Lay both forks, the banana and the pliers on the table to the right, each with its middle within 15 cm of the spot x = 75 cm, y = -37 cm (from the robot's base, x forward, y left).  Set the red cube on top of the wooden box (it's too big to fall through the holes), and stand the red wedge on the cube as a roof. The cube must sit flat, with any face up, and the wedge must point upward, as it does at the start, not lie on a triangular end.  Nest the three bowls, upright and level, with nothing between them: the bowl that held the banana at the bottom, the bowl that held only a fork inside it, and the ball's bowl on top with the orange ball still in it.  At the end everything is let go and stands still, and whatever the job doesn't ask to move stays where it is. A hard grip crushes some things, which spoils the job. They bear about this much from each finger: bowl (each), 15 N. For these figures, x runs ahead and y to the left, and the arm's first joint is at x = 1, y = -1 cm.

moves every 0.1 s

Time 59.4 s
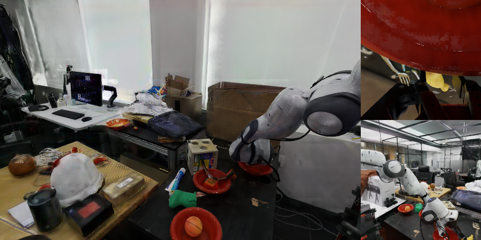C520 R597641488506577564402517488042e604525366

hold
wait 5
R499486495
R499474490
R496465479498496496500
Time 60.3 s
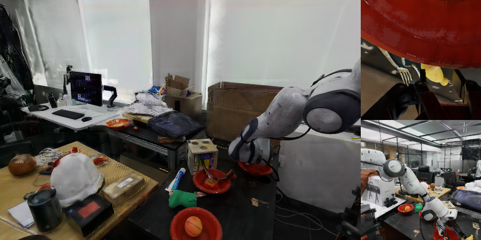C520 R596638487506575566402518489042e603522366

R494461471496492492500
R491466464495487488500
R490472458494484485500
R490479454493482482500
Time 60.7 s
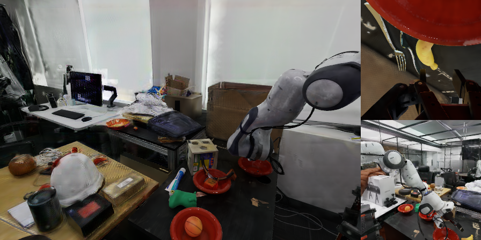C520 R592628482506575566406527477042e600510366

R490484452494481481500
R490484453494480480500
R492484455495480480500
R495482457495480480500
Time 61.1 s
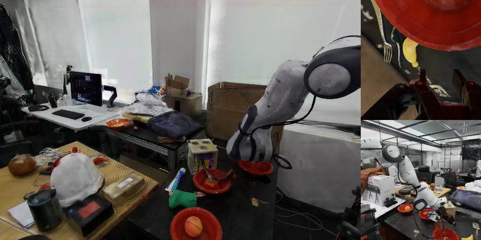C520 R585625470506577564419541458042e594501360

R495481458496480480500
R495482458496480480500
R494482457496480480500
R493483456496480480500
